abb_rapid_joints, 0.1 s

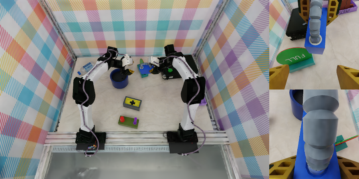R joints 10 116 104 -52 -41 -72, 452 -111 192, 21 71 -68, 97 -7 23, 40. L joints -19 118 101 -32 49 57, 453 22 210, 17 -86 -49, -97 -5 -25, 68. Camera -172 1 967, 50 1 -87, -1 -100 -1
T_ROB_R: MoveAbsJ [10.3,116.2,104.1,-51.8,-41.4,-71.8], vmax, fine, tool0;
T_ROB_R: g_MoveTo 40.1;
T_ROB_L: MoveAbsJ [-18.7,117.7,101.1,-31.6,49.2,57.3], vmax, fine, tool0;
T_ROB_L: g_MoveTo 68.5;

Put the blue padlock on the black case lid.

T_ROB_R: MoveAbsJ [5.5,116.2,104.5,-48.7,-42.3,-66.9], vmax, fine, tool0;
T_ROB_R: g_MoveTo 0.0;
T_ROB_L: MoveAbsJ [-17.4,110.8,94.0,-34.1,45.9,54.0], vmax, fine, tool0;
T_ROB_L: g_MoveTo 68.7;
